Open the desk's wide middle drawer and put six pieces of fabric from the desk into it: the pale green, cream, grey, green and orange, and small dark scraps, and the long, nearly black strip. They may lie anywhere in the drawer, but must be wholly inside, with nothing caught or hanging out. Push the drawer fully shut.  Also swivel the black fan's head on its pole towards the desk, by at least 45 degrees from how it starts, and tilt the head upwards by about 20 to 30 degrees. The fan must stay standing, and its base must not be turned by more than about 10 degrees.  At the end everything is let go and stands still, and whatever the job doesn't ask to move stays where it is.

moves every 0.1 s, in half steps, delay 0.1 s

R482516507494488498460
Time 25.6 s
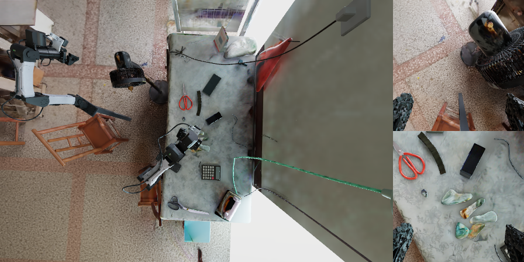C588 R497750257529587540583498444094 L312752380527588539584498446094

R465530513488476496460
R425564528476448492476
R398582537469426484495
R381592542466410479500
R385594545466406476500
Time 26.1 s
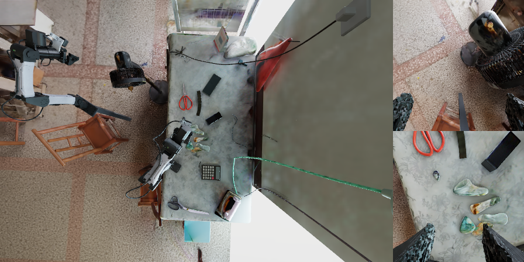C588 R483763262516593533596493473050 L312752380527588539584498446094

R392594548466406476500
R393598551464408475500
R393608554461408475500
R393614554460406477500
R394614552461406478500
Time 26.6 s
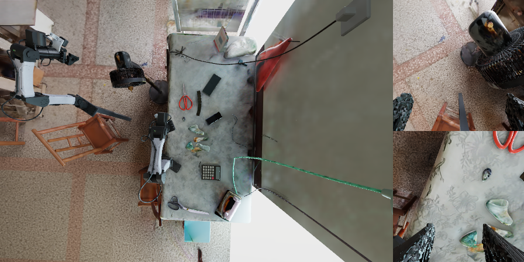C588 R455785272509598515589485543050 L312752380527588539584498446094

R394612552462406481500
R401618547461408478500
R409620549466412476500
R432622546474420472500
R453626542479428469500
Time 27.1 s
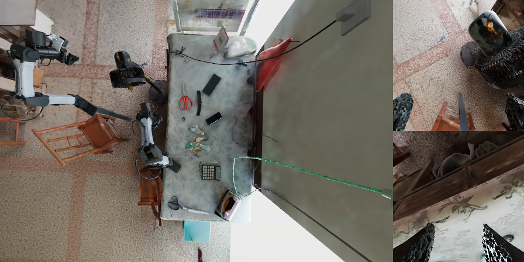C588 R432812281518598494546497589050 L312752380527588539584498446094

R482630529485442463500
R500634526491452460500
R511618521496462462500
R519608512497468465500
R521578506498476470500
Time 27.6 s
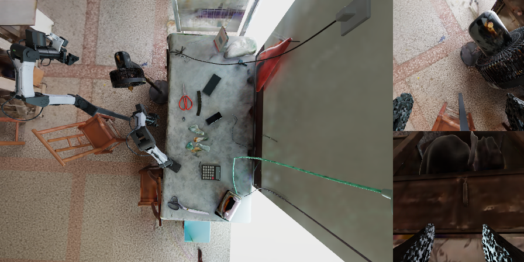C588 R426840285538592494514501599050 L312752380527588539584498446094

R520554500497482475500
R518526496496488482500
R516510492495492486500
R517502488494496488500
R517502485491496488500
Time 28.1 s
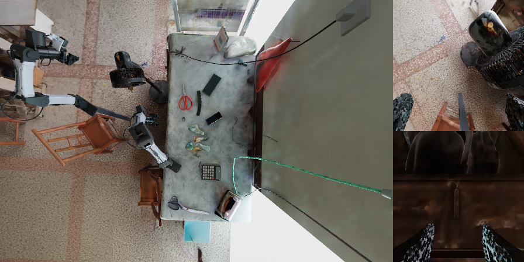C588 R427848288545589499506498600050 L312752380527588539584498446094

R516502482491496488500
R516502482491496488500
R515502481490498490500
R512502481492498491500
R511500483492500494500
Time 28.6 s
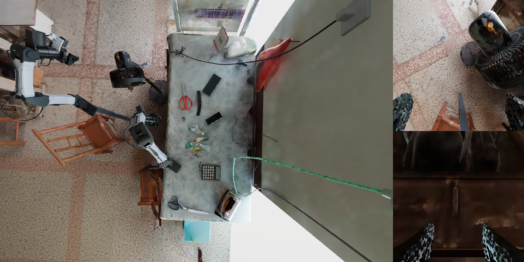C588 R428849287548588499505499600050 L312752380527588539584498446094

R506498489495500496500
R505498491
R502498494
hold
hold
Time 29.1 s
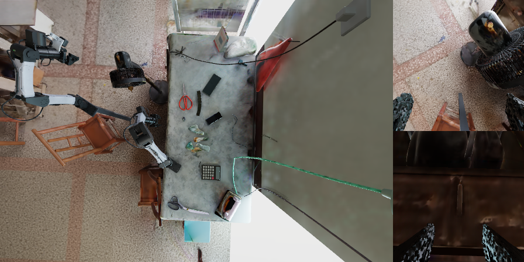C588 R429849286550587497504501600050 L312752380527588539584498446094

hold
hold
hold
R506510502500500500490
R510520503500500500490
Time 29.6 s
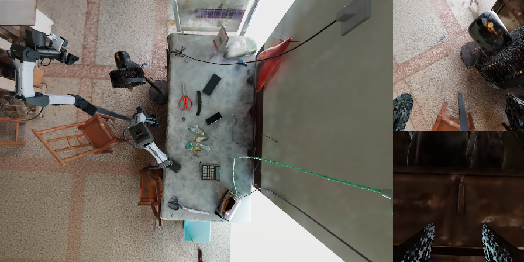C588 R429849285550586496504502600048 L312752380527588539584498446094

R528546506500500500495
R541570509
R553588516
R559592525508500503500
R550580533511500506500
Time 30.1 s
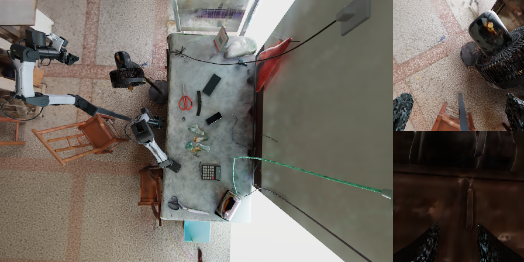C588 R436859282552585492504507600041 L312752380527588539584498446094

R542566535514498505500
R529546535515498507500
R523532533514498505500
R517522531512498504500
R512516527510500503500
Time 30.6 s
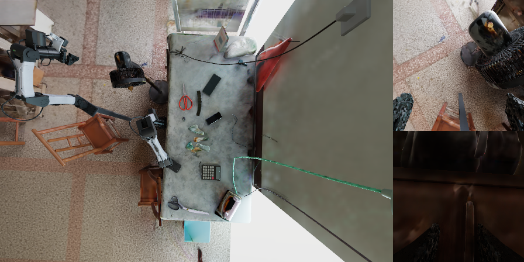C588 R443869283551586493504506600041 L312752380527588539584498446094

R510512520509500502500
R509510517509500502500
R508510516506502502500
R508508516506502502500
R507508518506502502500
